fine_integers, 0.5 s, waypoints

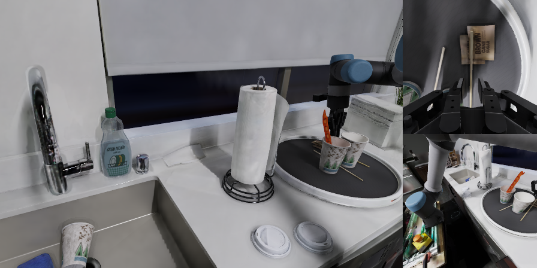R 658 -294 100, -18 -5 -98, 27 -96 0, 22. Camera 52 552 472, 84 -36 -41, -38 -92 5
65751,-29446,10014,30788,4217,-2823,2199

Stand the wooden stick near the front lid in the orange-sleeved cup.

64720,-29719,4154,30808,4212,-2830,2170
